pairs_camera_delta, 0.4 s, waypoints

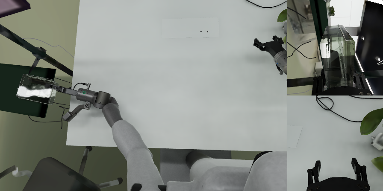R 539 -248 894, -1 -67 74, 99 -12 -10, 72. L -433 -39 950, -96 -23 12, -8 -17 -98, 57. Camera 991, -11 -20 -97

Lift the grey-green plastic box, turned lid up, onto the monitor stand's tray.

L: position x=-1 y=+0 z=+0 rotation rx=+0.1 ry=-0.3 rz=+0.1 grip=-41
